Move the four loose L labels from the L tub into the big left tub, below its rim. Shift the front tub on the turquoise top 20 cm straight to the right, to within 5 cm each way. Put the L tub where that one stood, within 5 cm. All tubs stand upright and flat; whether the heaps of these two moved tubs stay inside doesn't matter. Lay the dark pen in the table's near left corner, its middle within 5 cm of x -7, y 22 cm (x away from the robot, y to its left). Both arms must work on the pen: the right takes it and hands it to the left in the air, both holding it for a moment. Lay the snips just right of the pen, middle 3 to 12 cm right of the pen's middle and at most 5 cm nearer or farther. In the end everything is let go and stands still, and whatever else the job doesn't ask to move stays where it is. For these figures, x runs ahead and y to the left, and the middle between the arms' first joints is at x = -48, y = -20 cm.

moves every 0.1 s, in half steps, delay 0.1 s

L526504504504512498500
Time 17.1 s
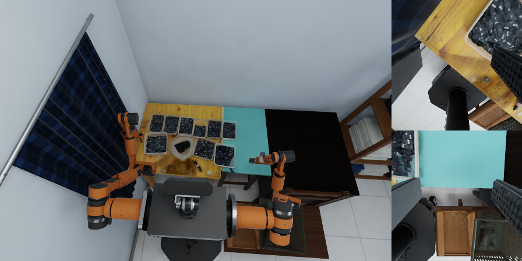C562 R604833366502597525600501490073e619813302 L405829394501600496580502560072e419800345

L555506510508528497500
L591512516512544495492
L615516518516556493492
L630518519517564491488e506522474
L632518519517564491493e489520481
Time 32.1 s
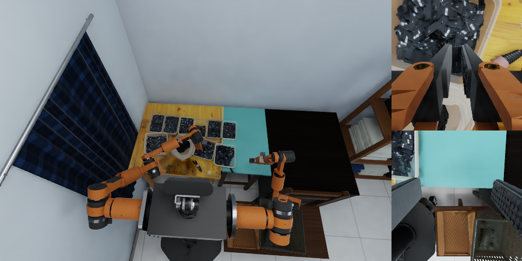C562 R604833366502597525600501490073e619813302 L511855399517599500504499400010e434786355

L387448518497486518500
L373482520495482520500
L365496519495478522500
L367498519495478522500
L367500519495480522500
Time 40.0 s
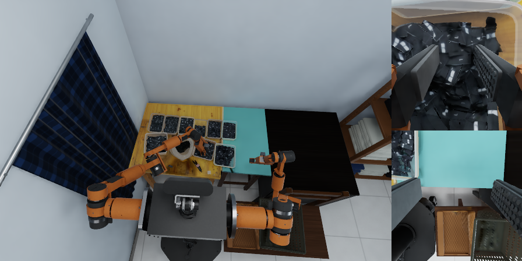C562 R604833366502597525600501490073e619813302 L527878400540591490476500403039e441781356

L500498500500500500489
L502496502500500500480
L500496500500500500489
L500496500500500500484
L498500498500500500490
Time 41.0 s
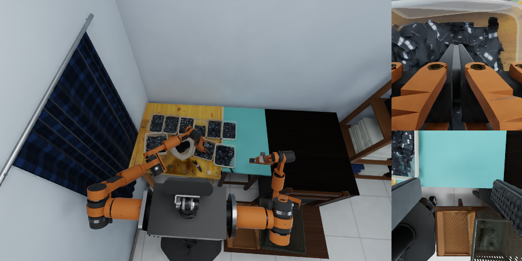C562 R604833366502597525600501490073e619813302 L527877401540591490476500403000e440781356

hold
L500496500500500500523
L500492500500500500523
L498494500500500500538
L498494500500500500523
L500496500500500500514
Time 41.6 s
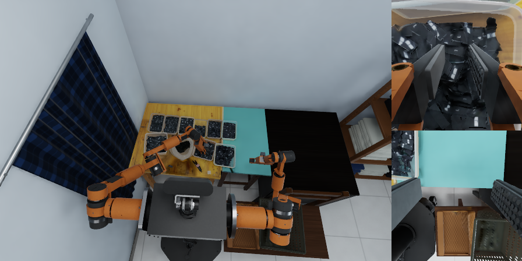C562 R604833366502597525600501490073e619813302 L527876400540591490477500403032e439782356

hold
hold
hold
L500496500500486500500
L502490502500470500500
L500496502500452500496
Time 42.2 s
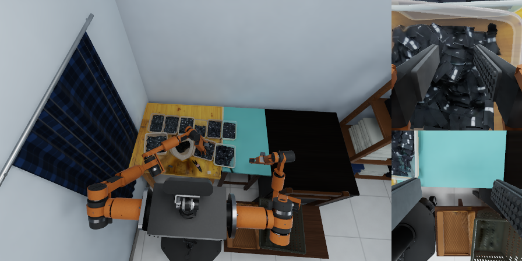C562 R604833366502597525600501490073e619813302 L527874401541591495488500401039e436786354

L502498504502438498500
L502502500502434498492
L504504500502432500495e511562431
L504504502502430500493e533552424
L506502502502426498500
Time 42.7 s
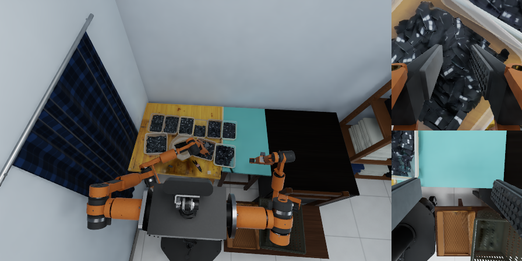C562 R604833366502597525600501490073e619813302 L527875402536591522551500414031e434800342

L506504500502432498493
L506504500502436500500
L506508500502450500495
L506510500502466500500
L502506502500484500500
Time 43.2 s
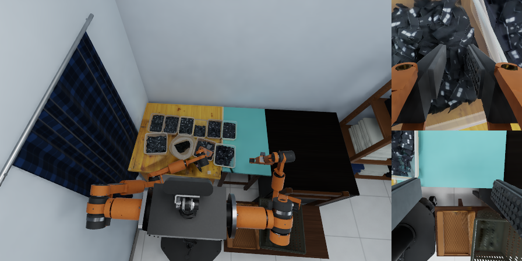C562 R604833366502597525600501490073e619813302 L529876402521590538588499453022e443803332

hold
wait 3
L500502500
L498504500
L498504500
L496504500
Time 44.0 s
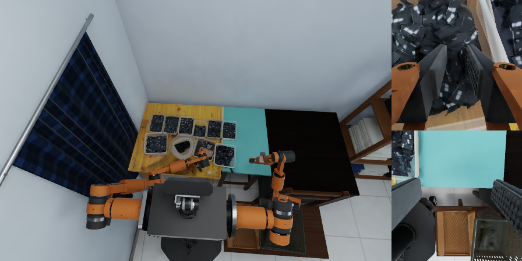C562 R604833366502597525600501490073e619813302 L529876403521590539589500454022e444801334

L496502500
L498502500
L500504500
L500504500
hold
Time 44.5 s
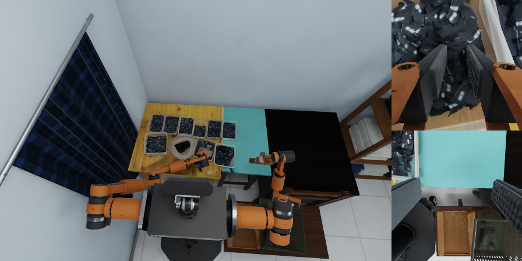C562 R604833366502597525600501490073e619813302 L528877403521590539589500454022e443802334

L500504500
hold
L500504500
L500500500
L500500500
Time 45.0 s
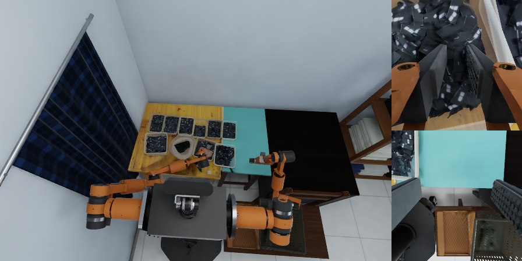C562 R604833366502597525600501490073e619813302 L529877403521590539589500453022e443801334

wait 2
L500500500500500500488
L500498500500500500488
L500500500500500500482
L500500500500500500490
L500500500500500500491
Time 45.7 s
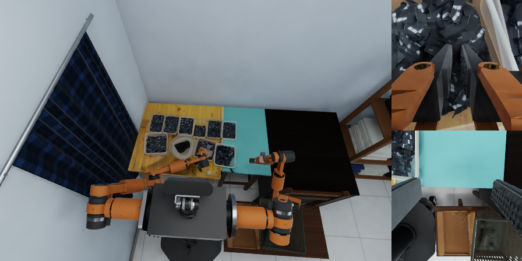C562 R604833366502597525600501490073e619813302 L529877403521590539588500453010e443801334

L500500500500500500491
L500500500500500500491
hold
L498474500500500500507
L494448500
L484416501
L476390502
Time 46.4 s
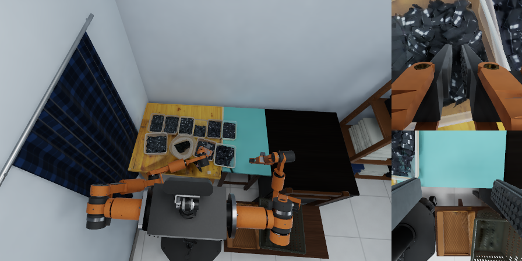C562 R604833366502597525600501490073e619813302 L527870402520590538589500454010e442801335

L444394508494506506500e480492525
L418408509489514511500e469484540
L393448515485520517500
L375482516481524521500
L365494519480526523500
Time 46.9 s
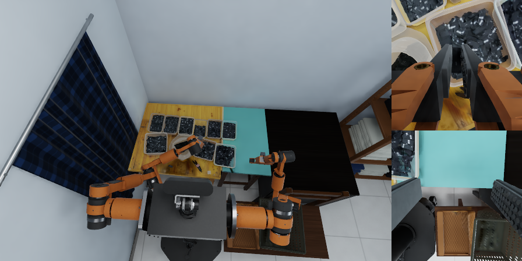C562 R604833366502597525600501490073e619813302 L508849404516595528582503442010e433798344

L367498517478526524500
L367496519478526524500
L367496519478526524500e435456552
L367498519480526523500e437456548
L365496519480526523500
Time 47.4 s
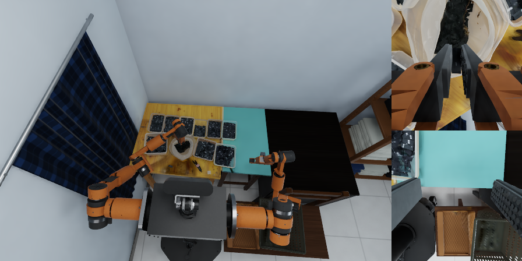C562 R604833366502597525600501490073e619813302 L469849409496600504560505420010e416788358

L367500517480526523500
L367500519480526523500
L391532515483518519500
L417564512489512513500
L450582505492508507500
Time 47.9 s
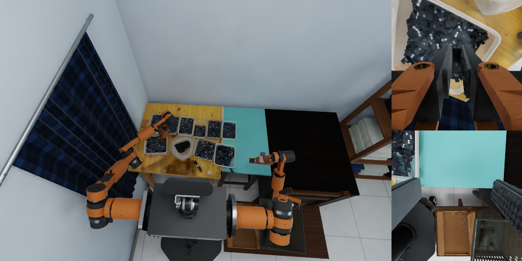C562 R604833366502597525600501490073e619813302 L439855413478597490542500409010e407782364

L478584501
L492564499e513526481
L494542498e513522483
L498520500500500500514
L500504500500500500514
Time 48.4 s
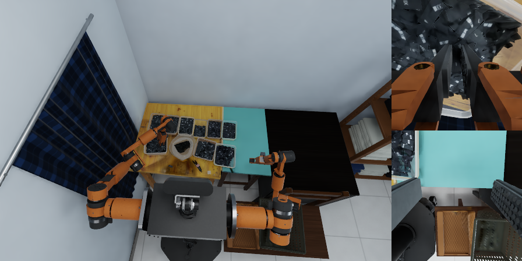C562 R604833366502597525600501490073e619813302 L435870413477597489541499409012e407785362

L500500500500500500511
hold
hold
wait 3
L504472502
L508444499
